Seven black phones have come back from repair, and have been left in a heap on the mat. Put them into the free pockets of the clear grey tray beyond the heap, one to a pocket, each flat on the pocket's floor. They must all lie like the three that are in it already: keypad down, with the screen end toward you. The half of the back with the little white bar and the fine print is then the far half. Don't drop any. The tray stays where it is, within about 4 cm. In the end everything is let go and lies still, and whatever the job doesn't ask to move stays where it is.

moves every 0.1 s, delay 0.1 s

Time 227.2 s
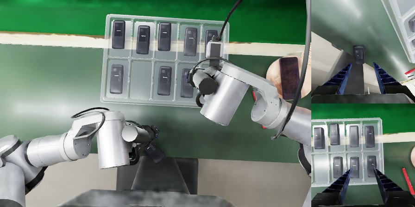C587 R543688289503593538600500494067e598618237 L496695229520597487572495570069e419638224

L499503494498499504500e503496514
L499503495498500504500e501493518
L499503499
hold
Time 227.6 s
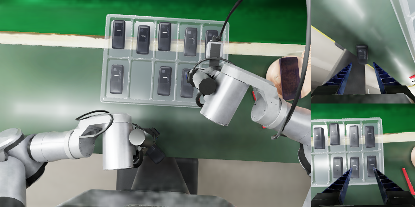C587 R543688289503593538600500493067e598618237 L495696226514598485571500570069e420637228

Le499497505
Le499497505
hold
hold
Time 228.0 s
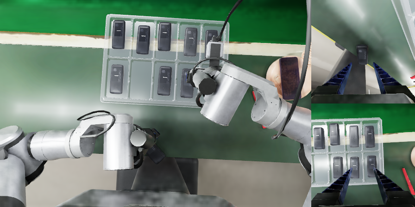C587 R543688289503593538600500493067e598618237 L496696226514598485571500570069e421636229

hold
L504508496
L507517493
L506512492
L505511492
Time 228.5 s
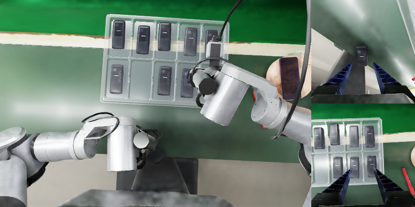C587 R543688289503593538600500493067e598618237 L497700225514598486571500570069e422637228

L506512493e502499504
L505513491e502499505
L502507497
L501507499
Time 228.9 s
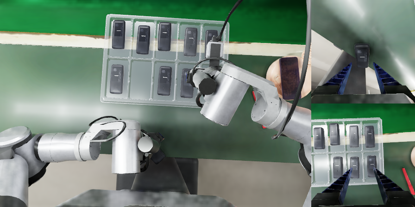C587 R543688289503593538600500493067e598618237 L499705222514598485571500570069e423637229

L501507500
L500508500
L500508499
L500508498
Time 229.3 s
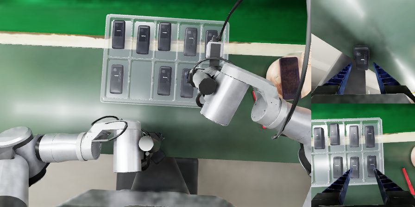C587 R543688289503593538600500493067e598618237 L499707223514598486571500570069e423638228

L501507498
L501505498
L501503498500500500460
L500501498500500500460
